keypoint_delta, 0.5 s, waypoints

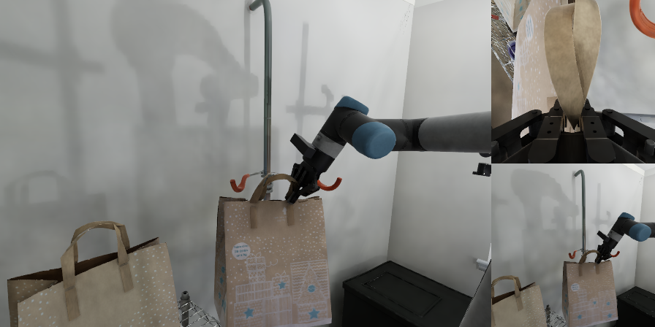R 135 231 788, -47 87 17, -24 -31 92, 10. Camera 596, 0 17 98, 100 -1 0

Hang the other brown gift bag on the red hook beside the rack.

R480502491496496511501502493
